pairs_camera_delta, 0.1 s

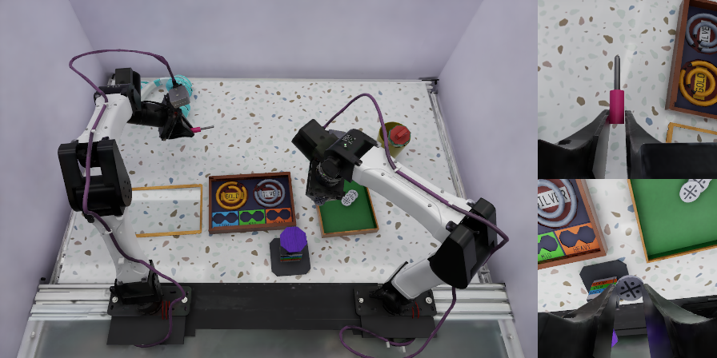R 126 40 889, 1 17 98, 99 14 -4, 29. L -215 -135 1003, 82 5 57, 28 84 -47, 14. Camera 964, 1 -48 -88

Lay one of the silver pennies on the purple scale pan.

R: position x=-18 y=+22 z=-27 rotation rx=+1.0 ry=+1.0 rz=+0.7 grip=-28 | L: position x=+0 y=+0 z=+0 grip=-14
